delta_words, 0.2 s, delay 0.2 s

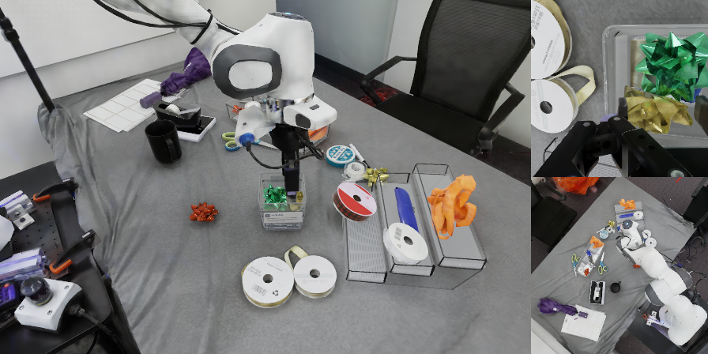R 26 514 525, -1 98 -19, 1 19 98, 62. Camera 606, -4 67 74, 100 5 0

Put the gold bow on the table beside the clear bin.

R right 6 down 21 near 2 tipaway 1 tipright 1 open 1
